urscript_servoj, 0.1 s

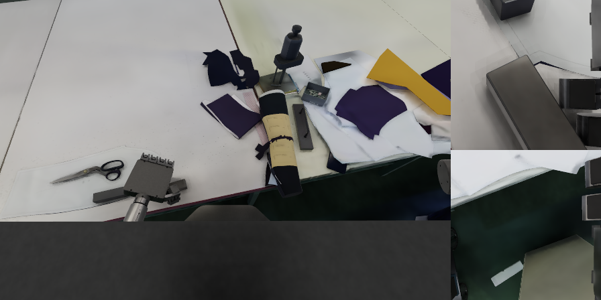R joints 158 -66 63 32 -26 -97 -101, 380 -798 264, 8 40 -91, 81 51 30, 64, tips -106 -38 151, -135 -104 151, -114 -126 153, -51 -80 41, -35 -101 42. L joints -43 -119 -83 93 -151 -26 22, 267 246 25, -15 22 -96, 84 54 -1, 29, tips -109 52 145, -119 100 138, -88 107 137, -47 84 40, -29 104 40. Torso joints 14. Base. Head 0 61. Camera 38 2 763, 48 1 -88, 0 -100 -1
servoj([2.7653, -1.1521, 1.1043, 0.5547, -0.4521, -1.6980, -1.7682]) # right
rq_move(154) # right
set_thumb([-0.106, -0.038, 0.151]) # right
set_index([-0.135, -0.104, 0.151]) # right
set_middle([-0.114, -0.126, 0.153]) # right
set_ring([-0.051, -0.080, 0.041]) # right
set_little([-0.035, -0.101, 0.042]) # right
servoj([-0.7574, -2.0744, -1.4467, 1.6168, -2.6382, -0.4470, 0.3911]) # left
rq_move(211) # left
set_thumb([-0.109, 0.052, 0.145]) # left
set_index([-0.119, 0.100, 0.138]) # left
set_middle([-0.088, 0.107, 0.137]) # left
set_ring([-0.047, 0.084, 0.040]) # left
set_little([-0.029, 0.104, 0.040]) # left
set_torso([0.014])
set_base([0.000, 0.000, 0.0000])
set_head([0.0004, 1.0715])

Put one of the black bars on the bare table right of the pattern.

rq_move(158) # right
set_middle([-0.115, -0.126, 0.153]) # right
set_ring([-0.052, -0.080, 0.041]) # right
set_little([-0.035, -0.101, 0.041]) # right
servoj([-0.7121, -2.0850, -1.4038, 1.7026, -2.6014, -0.3931, 0.3698]) # left
rq_move(225) # left
set_thumb([-0.109, 0.051, 0.145]) # left
set_middle([-0.088, 0.107, 0.138]) # left
set_base([0.000, 0.000, 0.0002])
